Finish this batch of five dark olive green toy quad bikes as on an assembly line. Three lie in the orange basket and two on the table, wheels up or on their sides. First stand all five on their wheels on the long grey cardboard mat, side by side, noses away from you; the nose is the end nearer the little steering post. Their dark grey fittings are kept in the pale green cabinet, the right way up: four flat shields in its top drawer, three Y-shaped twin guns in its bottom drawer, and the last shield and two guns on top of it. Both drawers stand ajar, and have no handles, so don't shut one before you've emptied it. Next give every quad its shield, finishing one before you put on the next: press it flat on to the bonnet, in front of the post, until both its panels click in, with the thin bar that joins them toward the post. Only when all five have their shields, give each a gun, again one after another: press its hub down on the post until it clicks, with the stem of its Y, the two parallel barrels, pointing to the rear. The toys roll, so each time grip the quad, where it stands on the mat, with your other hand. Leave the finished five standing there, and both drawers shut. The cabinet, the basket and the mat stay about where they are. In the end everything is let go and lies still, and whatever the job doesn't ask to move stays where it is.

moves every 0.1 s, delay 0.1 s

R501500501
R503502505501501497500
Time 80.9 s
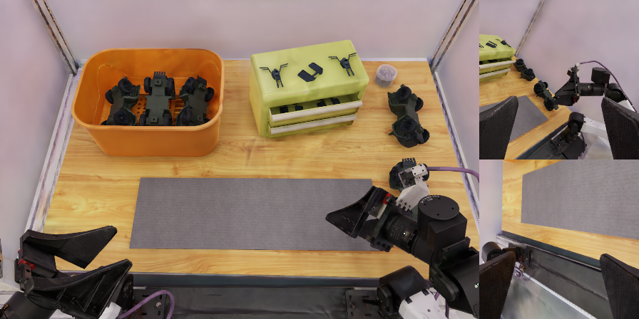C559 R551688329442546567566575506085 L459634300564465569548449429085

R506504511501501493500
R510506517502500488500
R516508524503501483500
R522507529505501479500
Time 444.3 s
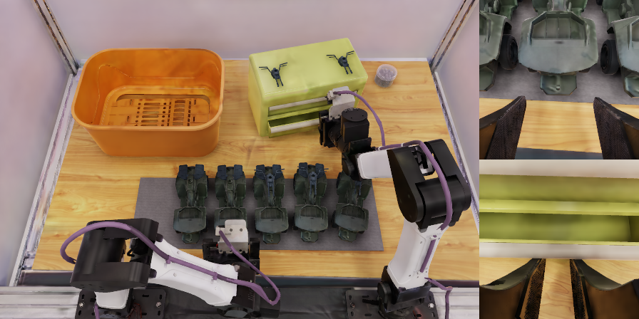C559 R558729418479541589597499524024 L496728331497541591600502503068

R496482522508500503500
R497483519508501503500
R497483516507501502500
R495483516507500502500
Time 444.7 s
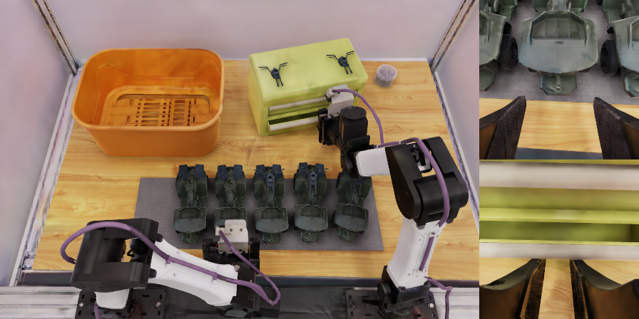C559 R558729420478541589597500524024 L496728331497541591600502503068

R496483516507500502500
R497483516507501502500
R497484514507501502500
R498487509506500502500
R500492505504500501500
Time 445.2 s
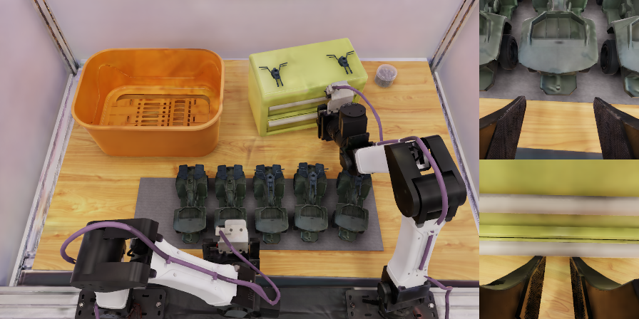C559 R557726423478536591597500524024 L496728331497541591600502503068

R500496502
hold
hold
hold
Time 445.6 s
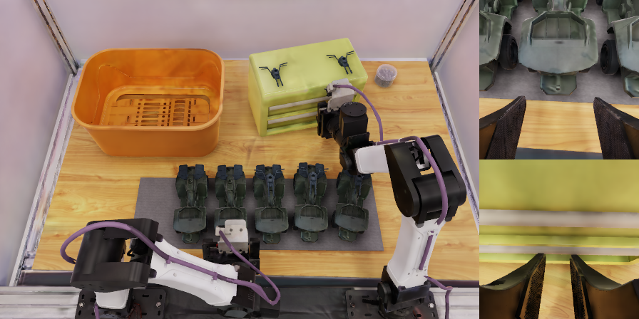C559 R557725424478534591597500524024 L496728331497541591600502503068

R503495488499500500511
R505490477499500500511
R510479466499500500508
R513468457498500499500
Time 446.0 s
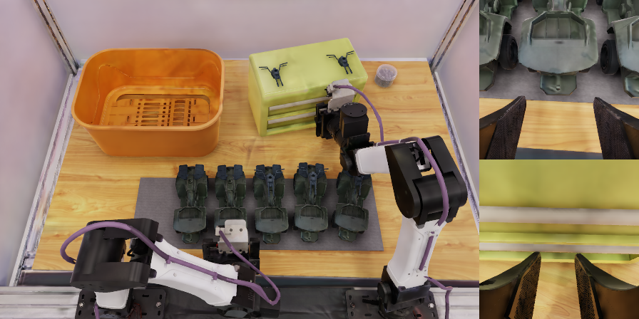C559 R558723421477534591597500524034 L496728331497541591600502503068

R516454460496500499500
R519450464493501498500
R520454475489501497500
R518457487486500496500
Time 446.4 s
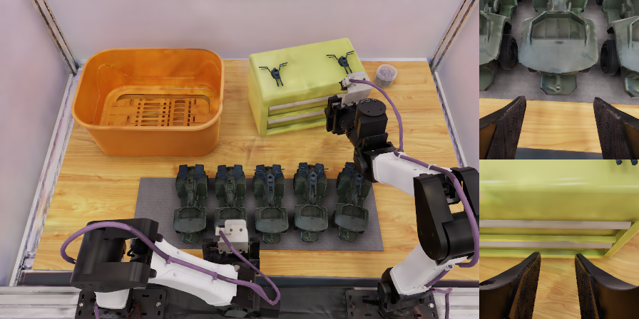C559 R562701414478527594597500522034 L496728331497541591600502503068

R514458504484499495500
R512463512482498494500
R510474522478498494500
R509490530474498493500
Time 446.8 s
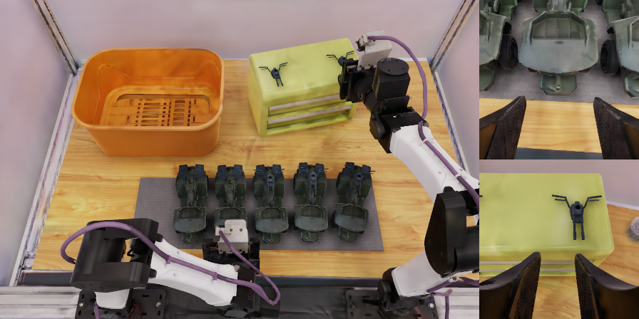C559 R565674423480526594598499521034 L496728331497541591600502503068

R508515528469498493500
R507532519467498493500
R506538508468498494500
R505536498473498495500
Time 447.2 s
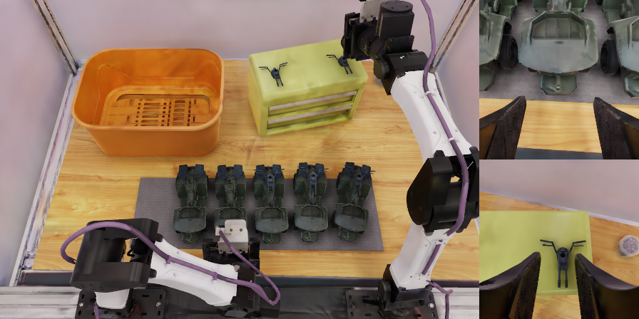C559 R566669439481542589598500521034 L496728331497541591600502503068

R505536493476498495500
R506536489479498496500
R505533491482498496500
R505533491483498497500
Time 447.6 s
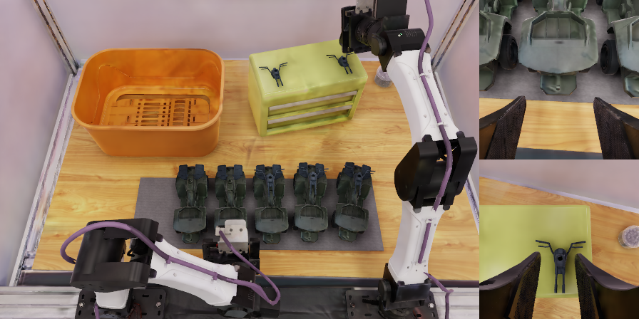C559 R566673442481552584598500522034 L496728331497541591600502503068

R504530491485498497500
R504526491486498497500
R504524491487499497500
R504523492487499497500
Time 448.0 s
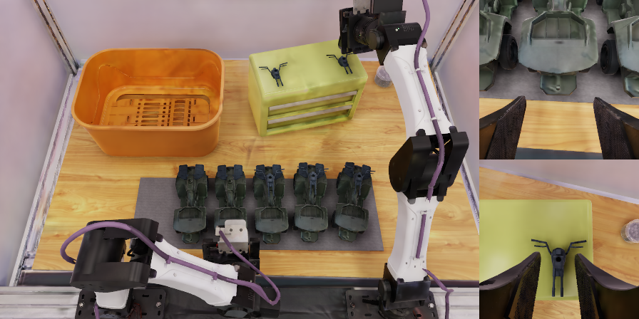C559 R567677444482558580598501522034 L496728331497541591600502503068

R504522490488499497500
R504522488489499497500
R505521486490499497500
R505517486491499498500
